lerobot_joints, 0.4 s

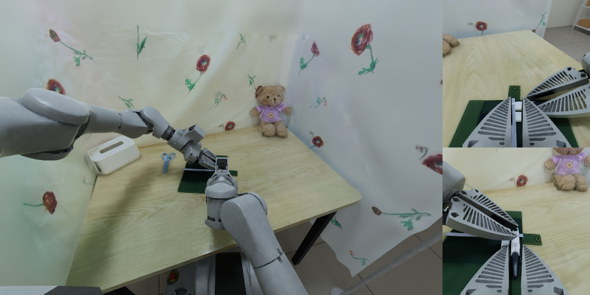R joints -80 10 -34 -117 15 -54 -49, 381 14 22, 78 -3 -62, -4 -100 0, 24. L joints -12 28 129 -45 -74 -22 -62, 422 24 41, -7 -76 -65, -100 9 0, 20. Base. Camera -112 24 578, 78 -1 -63, -1 -100 -1
{"right_j1.pos": -80.4, "right_j2.pos": 9.8, "right_j3.pos": -34.1, "right_j4.pos": -117.5, "right_j5.pos": 15.5, "right_j6.pos": -54.3, "right_j7.pos": -49.2, "right_grip.pos": 20, "left_j1.pos": -11.6, "left_j2.pos": 27.9, "left_j3.pos": 129.0, "left_j4.pos": -45.3, "left_j5.pos": -73.8, "left_j6.pos": -22.2, "left_j7.pos": -62.2, "left_grip.pos": 16, "forward.pos": 0.0, "left.pos": 0.0, "turn_left.pos": 0.0}

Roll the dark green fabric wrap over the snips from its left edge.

{"right_j1.pos": -79.7, "right_j2.pos": 10.2, "right_j3.pos": -33.9, "right_j4.pos": -119.6, "right_j5.pos": 16.7, "right_j6.pos": -57.4, "right_j7.pos": -50.8, "right_grip.pos": 26, "left_j1.pos": -20.1, "left_j2.pos": 30.9, "left_j3.pos": 135.4, "left_j4.pos": -54.9, "left_j5.pos": -70.7, "left_j6.pos": -17.7, "left_j7.pos": -57.3, "left_grip.pos": 0, "forward.pos": 0.1, "left.pos": -0.2, "turn_left.pos": 0.0}
